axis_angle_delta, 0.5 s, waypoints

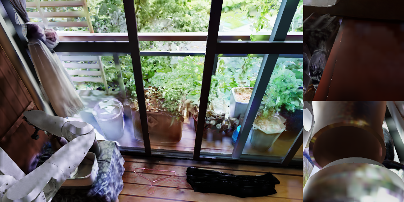R 609 150 604, 29 -7 -95, 23 97 0, 82. L 196 319 845, -2 1 -100, -5 100 1, 89. Camera -262 -742 1707, 73 13 -67, 12 -99 -7

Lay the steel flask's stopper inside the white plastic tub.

right position: -2.5 -3.9 3.2; rotation: 0.40 -0.90 -0.16 0.7; gripper: 7.2
